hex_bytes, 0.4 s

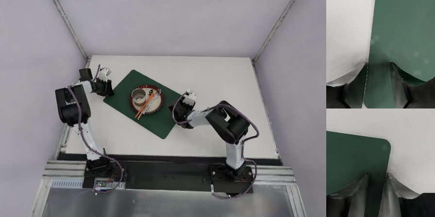R 124 929 531, 28 46 84, 92 12 -38, 29. L -324 928 632, 42 70 57, 89 -18 -43, 31. Camera 950, -1 87 49, 100 1 0

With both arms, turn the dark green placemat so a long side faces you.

7F278A7FA8687EB83DA6B7BC8947FB7867B57A6A61
